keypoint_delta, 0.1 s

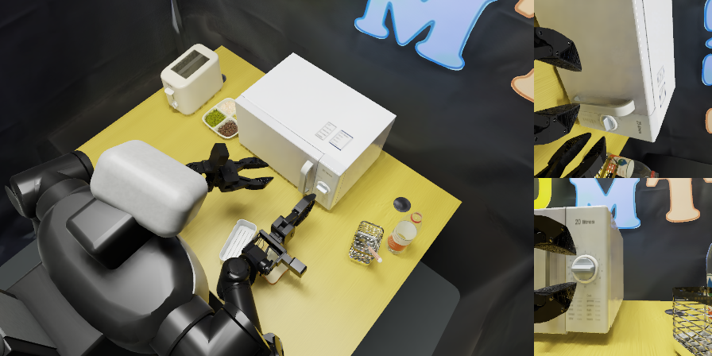R 133 1058 541, 68 0 74, 0 100 0, 37. L -3 1010 612, 87 37 31, 34 0 -94, 44. Camera 1194, -1 86 50, 100 1 0

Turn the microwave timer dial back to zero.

R505500505500512500500489500 L500500500501500495498501504
